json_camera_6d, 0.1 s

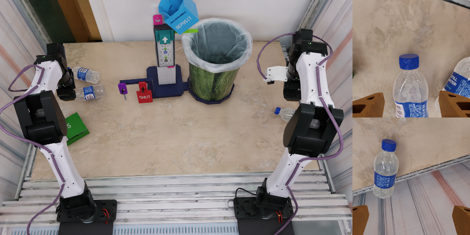R 424 -117 946, 29 28 91, 16 -96 24, 80. L -438 -112 1062, -20 26 94, -22 -95 21, 48. Camera 967, -1 -49 -87
{"right": {"position": [0.424, -0.117, 0.946], "rotation": [-0.942, -0.075, 0.327, 0.161, -0.956, 0.244], "gripper": 0.080}, "left": {"position": [-0.438, -0.112, 1.062], "rotation": [-0.953, 0.169, -0.250, -0.224, -0.952, 0.211], "gripper": 0.048}}

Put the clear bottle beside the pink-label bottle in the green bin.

{"right": {"position": [0.451, -0.063, 0.997], "rotation": [-0.894, -0.198, 0.402, 0.355, -0.861, 0.365], "gripper": 0.080}, "left": {"position": [-0.444, -0.109, 1.073], "rotation": [-0.933, 0.208, -0.294, -0.268, -0.947, 0.179], "gripper": 0.048}}
